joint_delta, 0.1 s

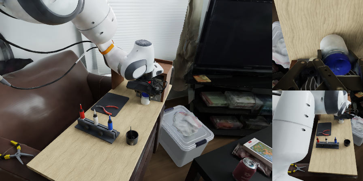R joints -15 58 0 -85 14 158 -26, 746 -203 262, 29 -1 -96, 3 100 0, 50. Camera 45 -392 744, 81 29 -52, 36 -93 4

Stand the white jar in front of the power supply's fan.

R500500500500500500500520
